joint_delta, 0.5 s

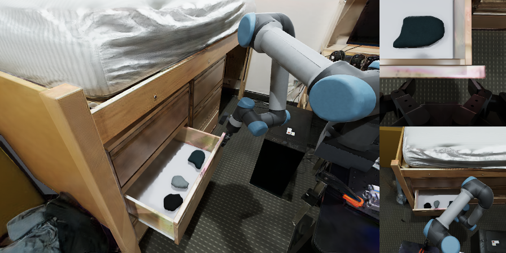R joints -212 -11 119 -209 -80 -43, 469 -83 -720, 25 5 -97, 21 -98 0, 85. Camera 135 693 0, 49 -63 -60, -78 -62 2

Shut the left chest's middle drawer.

R513515464480533522501
